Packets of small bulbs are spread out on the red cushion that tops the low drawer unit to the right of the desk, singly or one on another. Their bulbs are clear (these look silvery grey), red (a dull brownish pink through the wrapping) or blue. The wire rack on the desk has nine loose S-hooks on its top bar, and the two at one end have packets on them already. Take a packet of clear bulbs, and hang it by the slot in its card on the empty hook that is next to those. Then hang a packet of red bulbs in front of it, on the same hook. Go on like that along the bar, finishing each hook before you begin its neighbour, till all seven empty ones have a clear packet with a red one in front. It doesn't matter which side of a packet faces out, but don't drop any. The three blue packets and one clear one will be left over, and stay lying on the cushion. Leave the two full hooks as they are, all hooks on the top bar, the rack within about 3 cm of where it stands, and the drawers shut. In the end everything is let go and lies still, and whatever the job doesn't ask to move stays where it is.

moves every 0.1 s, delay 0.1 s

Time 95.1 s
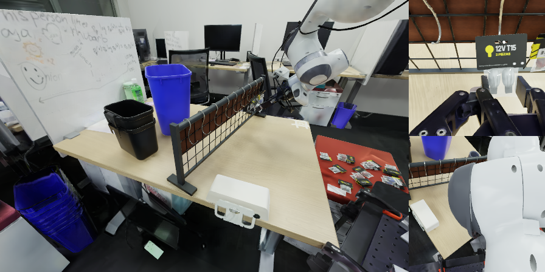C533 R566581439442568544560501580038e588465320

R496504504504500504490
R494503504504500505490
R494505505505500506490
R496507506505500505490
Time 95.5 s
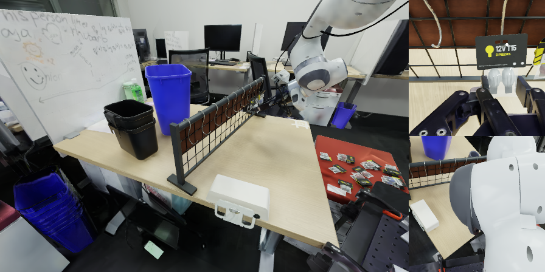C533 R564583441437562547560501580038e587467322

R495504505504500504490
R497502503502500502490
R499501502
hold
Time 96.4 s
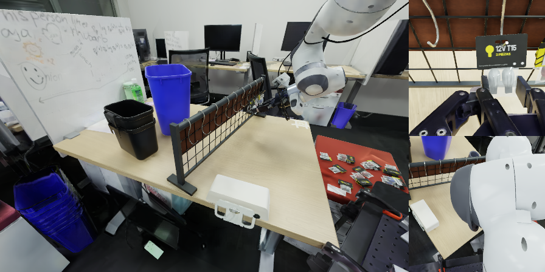C533 R563584442434557549560500580042e587469324

R500501500500500500506
hold
hold
hold
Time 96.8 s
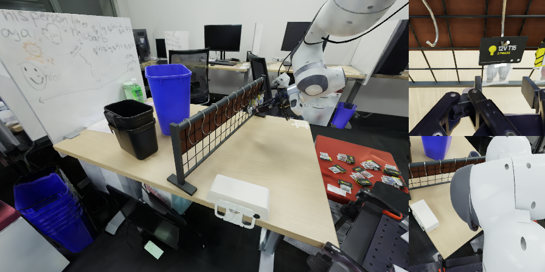C533 R563584442434557549560500580053e587469324

hold
hold
hold
hold
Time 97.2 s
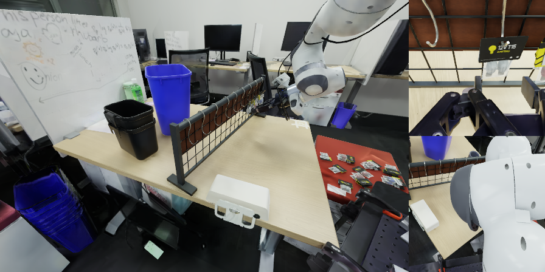C533 R563584442434557549560500580053e587469324

R506494496500500500505
R512489493500500500505
R522481488
R526477485
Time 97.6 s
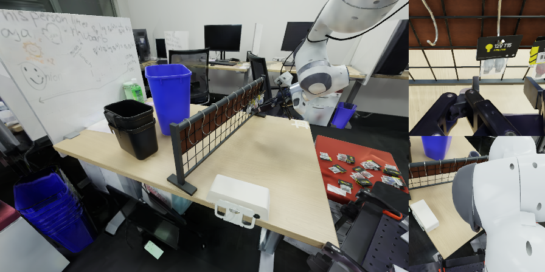C533 R566582441435557550561500580058e589466323

R531474484500501500500
R533473484
R535473486501501500500
R536473487
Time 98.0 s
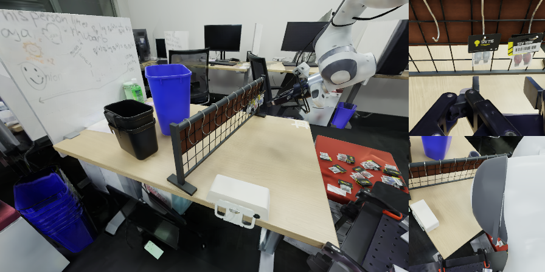C533 R577573436435557551562499579058e597457319

R531478490
R524482491
R511492495
R502499496
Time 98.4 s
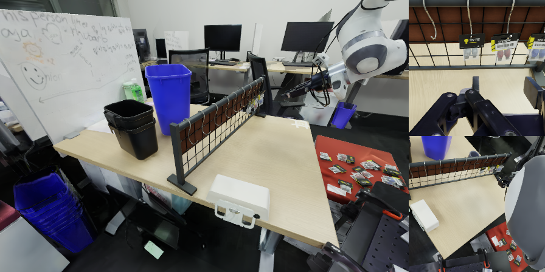C533 R591563433435556552562499578058e608449314

R498502498
hold
hold
hold
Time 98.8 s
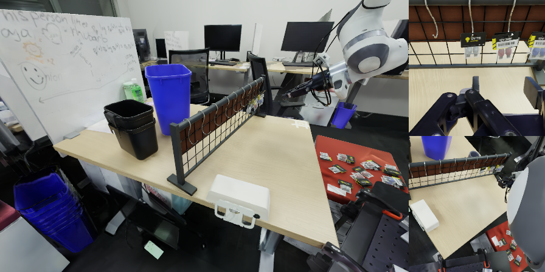C533 R591563432436556552562499578058e609449314

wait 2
R508506500500501498500e498501502
R531526499499501491500e493508511
R564553494497501482500e486517524
R593576485493501477500e484528538
R612588470489500474500e487537548
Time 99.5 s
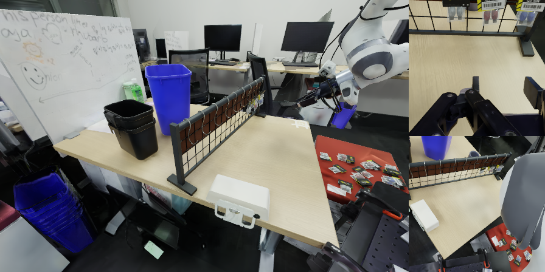C533 R610578430448569550562490577058e606454320

R624594451485499473500e496544555
R626593430481498476500e506550557
R619585412479497480500e517553556
R602572403478497485500e524552548
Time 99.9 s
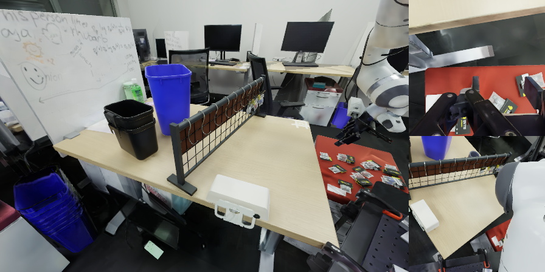C533 R661616404478593529557488581058e605472341

R579556407480498490500e527545537
R553540424484498494500e524535526
R528522454491498497500e515521514
R508507486497499499500e505506504
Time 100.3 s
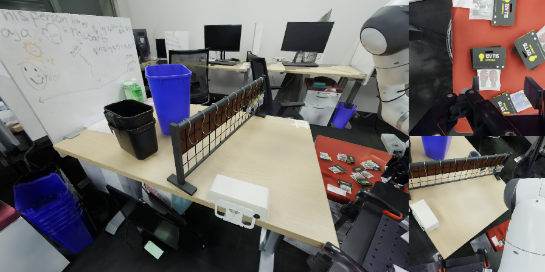C533 R691638367489599503554504584058e615489356

R498499502
R498499503
hold
hold
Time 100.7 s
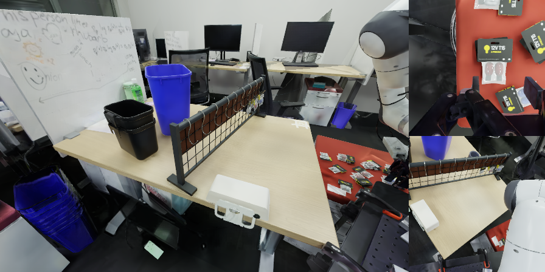C533 R692638366490599501554505584058e616491357

hold
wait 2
R499506498498500501500
R499512496496500501500
R500522496495500502500
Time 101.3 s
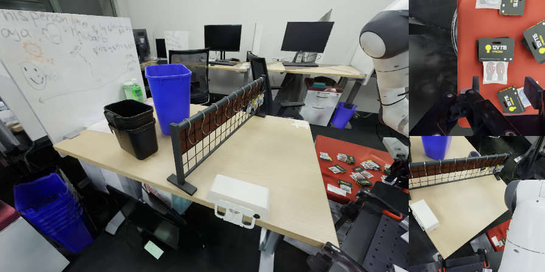C533 R692639365489599500553506584058e616492358

R501525498496500502500
R501522498497500502500
R501517500
R500513501
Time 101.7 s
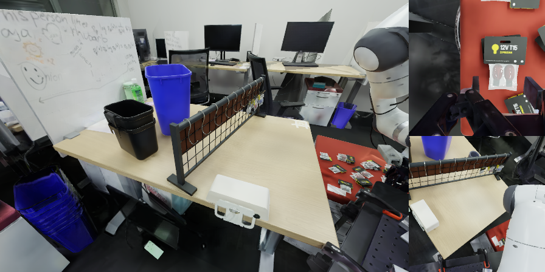C533 R692648364487599494553512584058e618499360

R501513501
R502509501
R501508501
R501507501
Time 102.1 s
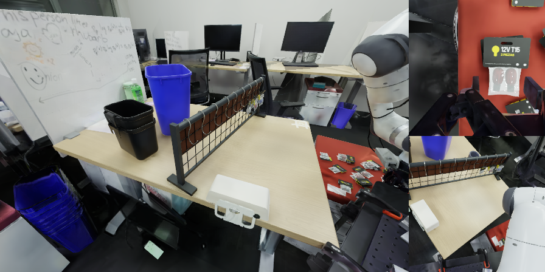C533 R692652364487599494553512584058e619503361

R501509500
R502508501
R501507501
R501506501
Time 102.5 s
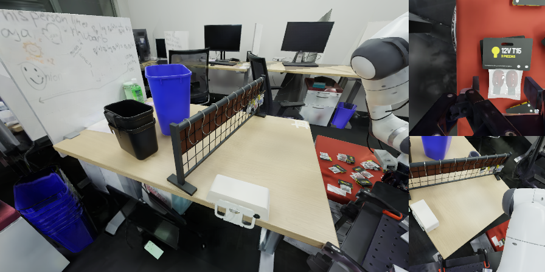C533 R692654364487599494553512584058e620504362

R501505500500500500468
R501503501500500500468
R501501501500500500472
R501501500500500500481
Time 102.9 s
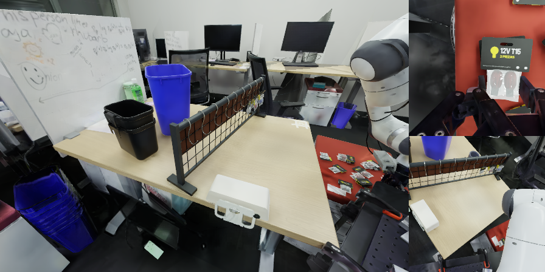C533 R692655364487599494553512584045e620505362

R501501500500500500489
R501501500500500500489
R500492500500500500489
R500483501
R496468503502502499490
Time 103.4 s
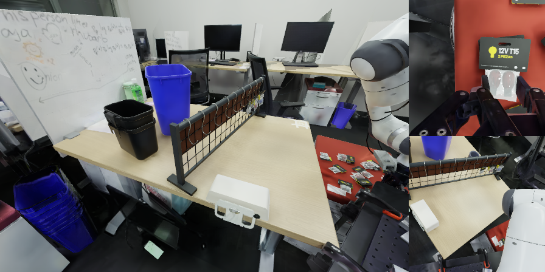C533 R692654364487599494553512584037e619504361

R491459505503503499490
R485452508505504498490
R482450511506505498490
R478450515506506497490
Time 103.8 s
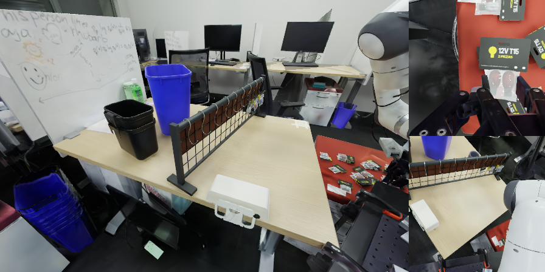C533 R689638367489599500557506582037e615490356

R476452516506506498490
R473456519506505498490
R472458520506506498490
R476465516505505498490
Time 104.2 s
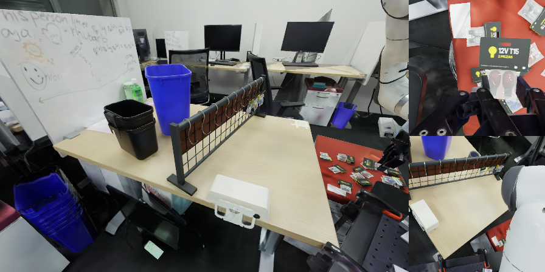C533 R680619376492599511564496577037e607472343

R479472513504504499490
R490487505
R497496500
R501501498
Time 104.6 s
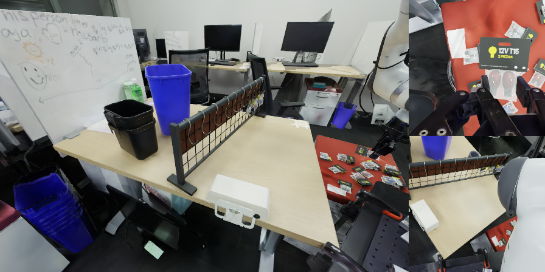C533 R673610381495599516567492574037e605463333

hold
hold
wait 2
R478496524503499503490e496498495
R415479580513496511490e488492481
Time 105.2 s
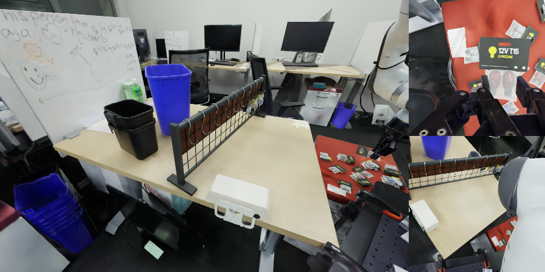C533 R672610382494598516567492574037e604463332

R424480572511497509490e489492482
R373460586514497516490e485488472
R319436584515494528490e488486468
R350437575515495523490e493486472
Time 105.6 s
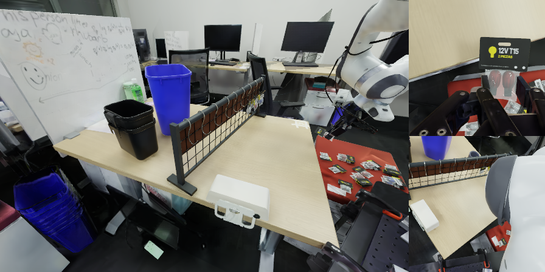C533 R627597415470590533564493577037e599460325

R373445530506496516490e491491474
R412465507503495517490e497495488
R429456518505496513490e502493490
R491494501
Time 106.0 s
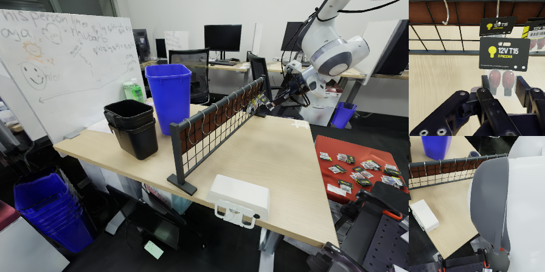C533 R574573433445573540559500581037e597455316

R510510495
R502497503
R498496501
hold
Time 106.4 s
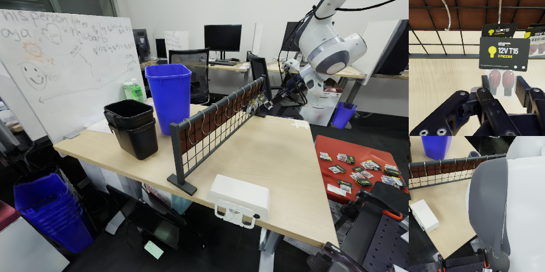C533 R574574432445574540559500581037e597455315

hold
hold
hold
hold
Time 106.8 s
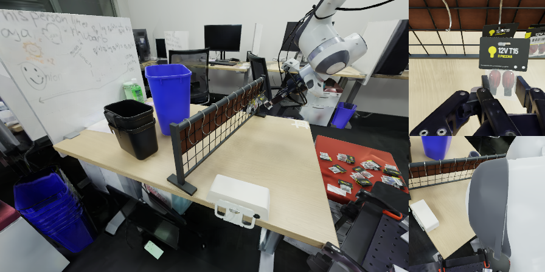C533 R574573432446574540559500581037e597455315

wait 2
R493498506
R487497512
R487500512
R492506508
R497508503
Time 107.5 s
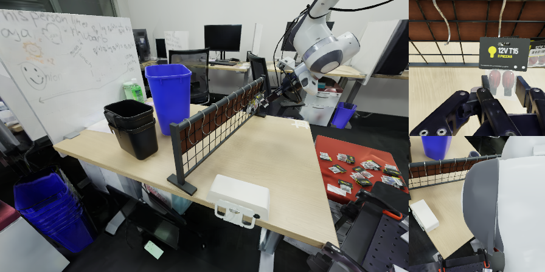C533 R570573435445573540559500581037e595457316

R497506504
R497508503
R496508504
R496507504
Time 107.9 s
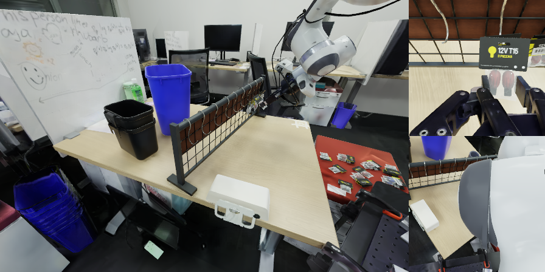C533 R569575436445574540559500581037e593459317

R496507504
R495508504502500503490
R494510505504500505490
R496511505505500507490
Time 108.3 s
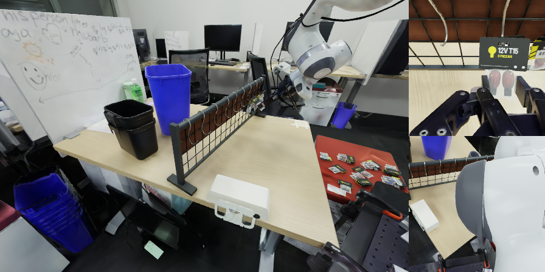C533 R567577437444573541559500581037e591461318

R496509504505500507490
R495507504505500507490
R497505502503500504490
R497506503504500505490
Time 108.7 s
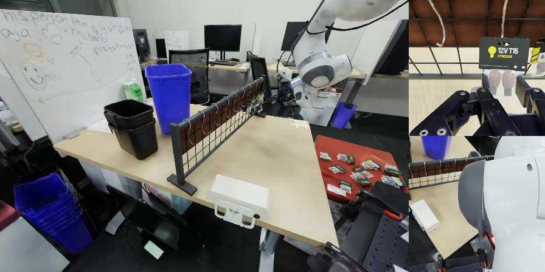C533 R566580439437563546559500581037e591463322

R495505503505500507490
R496507503506500508490
R499506502503500504490
R498502502
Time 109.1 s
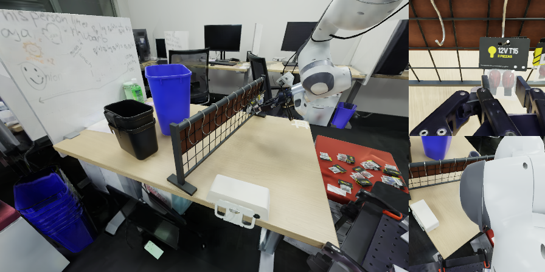C533 R564582440432554550559500581037e591465324

R498500500
hold
hold
hold
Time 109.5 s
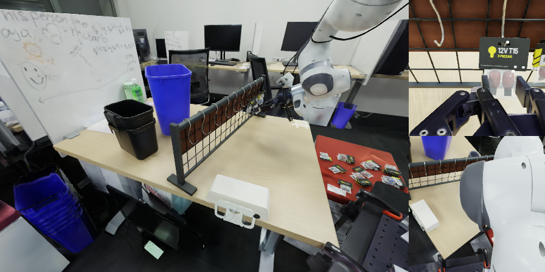C533 R564582440432553551559500580037e590466325

R500501500499500500515
R500501500499500500515
R500501500500500500515
R500500500500500500507
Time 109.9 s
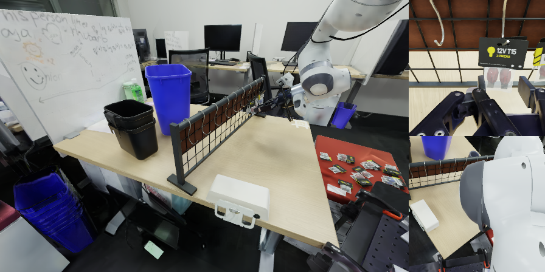C533 R564582440432553550559500580049e590466325

hold
hold
hold
hold
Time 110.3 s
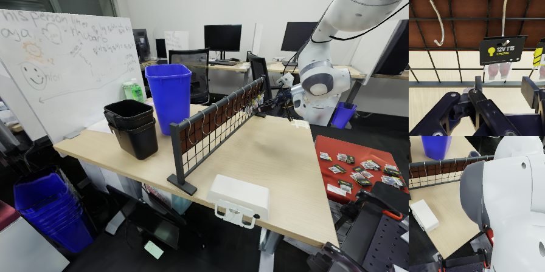C533 R564582440432553550559500580052e591466325

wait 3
R507494498500500500506
R515489495500499499506
R520487496502495495500
R518489499503491491500
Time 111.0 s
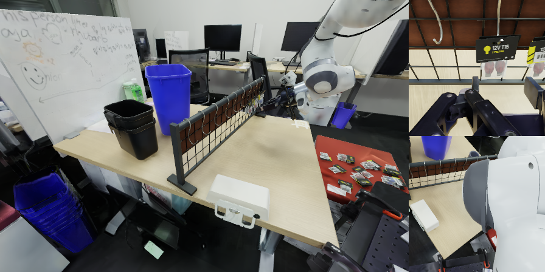C533 R568580439432554550558498581058e592464324

R516494505503489489500
R517495508503487487500
R520497512503487487500
R518498514503486488500
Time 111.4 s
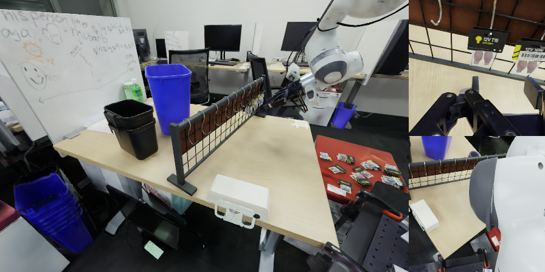C533 R574577441434562543545487588058e594462324

R517500516503486489500
R515500515502486490500
R509501510501491494500
R507501508501493495500
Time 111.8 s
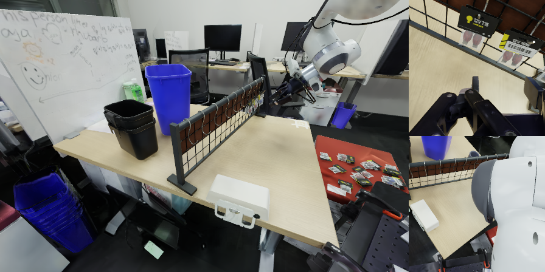C533 R582576447438571532523477595058e594467329

R507502507501492495500
R507501509501492495500
R507500508500494496500
R504501504500496497500
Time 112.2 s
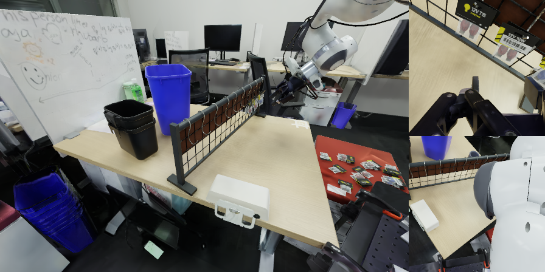C533 R585576451440575527512474596058e594470333

R502500503500496497500
R504501505500495497500
R506501506501494497500
R504501506501495498500
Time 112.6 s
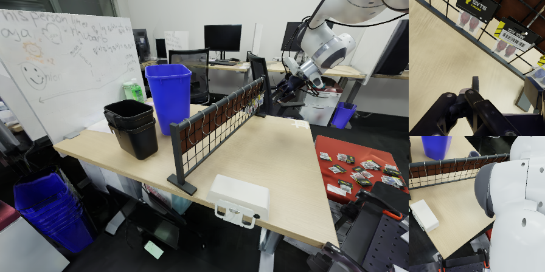C533 R586576452441577524504473596058e594471334

R502501502
hold
hold
hold
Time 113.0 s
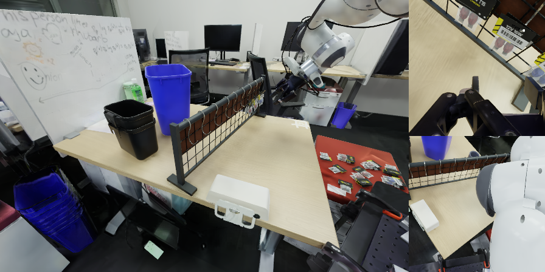C533 R587577454441578523501472596058e595473336

R507504502500499498500e500503503
R528511508502499495500e502510510
R559522517505498491500e506520520
R589533521507496487500e512529530
R610541520506494484500e519537537
